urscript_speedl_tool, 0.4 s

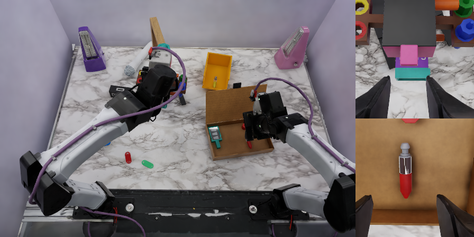R 295 852 429, -9 87 49, 98 0 20, 52. L -53 659 497, 6 46 89, 99 5 -10, 29. Camera 936, 1 87 50, 100 -1 0

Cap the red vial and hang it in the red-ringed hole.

speedl(in_tool([-0.043, -0.001, 0.061, -0.01, -0.02, 0.02]), a=5) # right
rq_move(121) # right
speedl(in_tool([0.000, 0.000, 0.000, 0.00, 0.00, 0.00]), a=5) # left
rq_move(167) # left
